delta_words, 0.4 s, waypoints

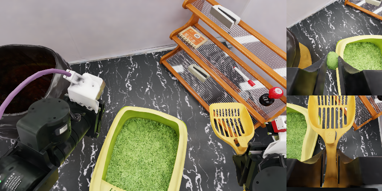R 230 445 64, -1 65 76, 100 0 1, 23. L -123 450 190, 29 48 83, 92 8 -38, 24. Camera 743, -1 89 45, 100 1 0

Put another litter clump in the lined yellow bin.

R right 0 tipaway 0 close 23 L left 104 up 78 away 11 tipnear 7 ccw 6 tipright 2 close 24
